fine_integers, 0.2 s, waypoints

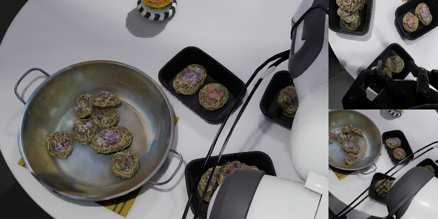R 451 -551 149, 20 23 -95, 95 -27 13, 68. Camera 141 -13 1105, 40 -25 -88, -53 -85 0
45126,-55063,14907,-24152,-18533,-4680,6751

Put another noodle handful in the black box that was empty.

45939,-53084,14797,-24205,-18539,-4510,6768
